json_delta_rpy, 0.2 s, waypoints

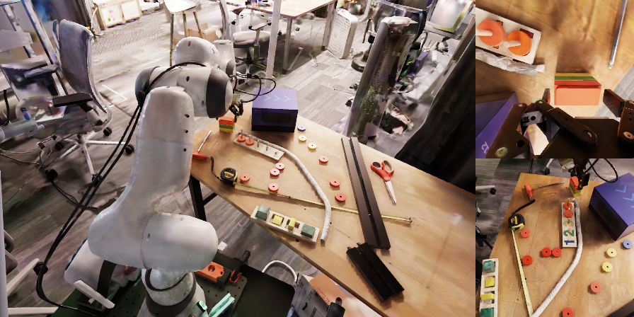R 696 253 52, 0 0 -100, -24 97 0, 76. Camera -183 -295 781, 64 36 -68, 48 -88 -1

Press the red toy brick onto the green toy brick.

{"arm": {"position": {"x": -2.5, "y": -1.3, "z": 40.8}, "rotation": {"roll": 0.1, "pitch": 0.0, "yaw": -0.1}}}
